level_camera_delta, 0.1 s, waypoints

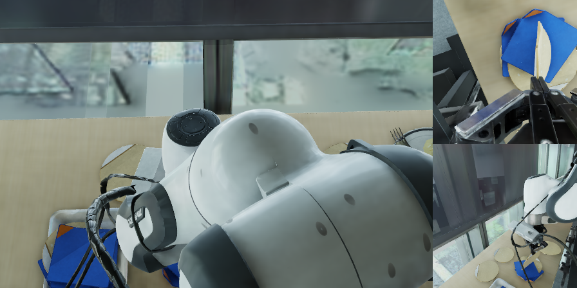R -29 1078 489, 0 100 0, 26 0 97, 3. Camera 1211, 0 85 53, 100 0 0

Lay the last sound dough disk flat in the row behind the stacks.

R502482506500500499500
